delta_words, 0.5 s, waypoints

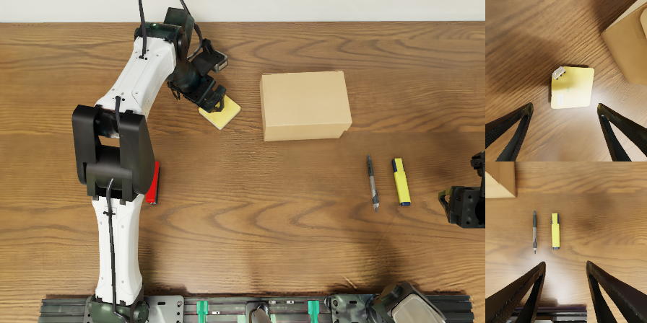R 420 637 151, -2 89 45, 100 1 2, 54. L -86 731 420, 32 95 6, 75 -22 -62, 90. Camera 789, 0 94 33, 100 0 0

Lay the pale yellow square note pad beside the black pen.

R right 0 tipaway 0 open 1 L right 16 up 7 away 2 tipaway 1 cw 2 tipright 2 open 1
